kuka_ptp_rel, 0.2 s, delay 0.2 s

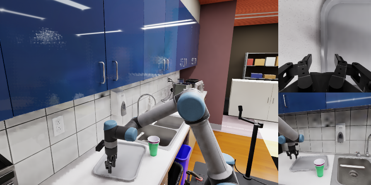R joints -172 -64 97 -122 -90 -6, 590 220 79, 0 0 -100, 24 -97 0, 50. Camera 44 898 746, 45 -86 -22, -88 -47 0

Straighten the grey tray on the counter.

PTP_REL {A1 -0.01, A2 1.71, A3 0.93, A4 -2.62, A5 0.00, A6 -0.01}
GRIP(50.4)
